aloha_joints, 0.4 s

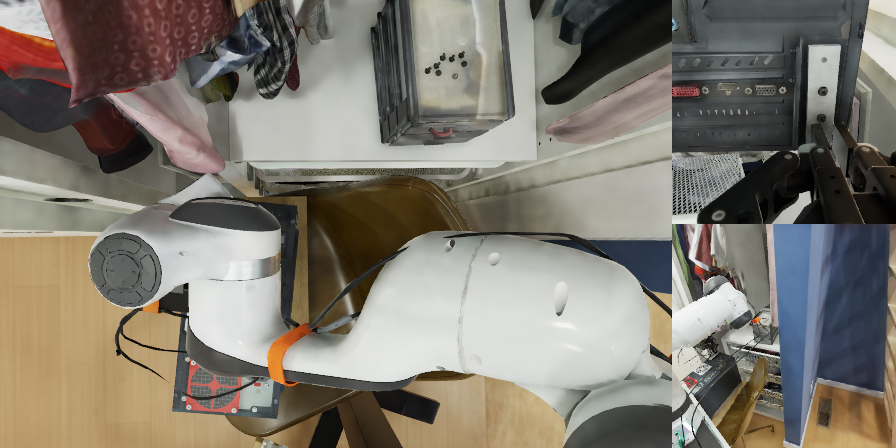R joints -5 72 58 -114 -100 125 95, 347 465 -68, 18 5 -98, -29 96 0, 13. Camera 372 317 731, 5 -7 -100, 37 -93 8
[-0.094, 1.261, 1.017, -1.993, -1.742, 2.188, 1.650, 0.15]

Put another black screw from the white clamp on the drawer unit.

[-0.100, 1.255, 1.018, -2.003, -1.739, 2.187, 1.652, 0.15]
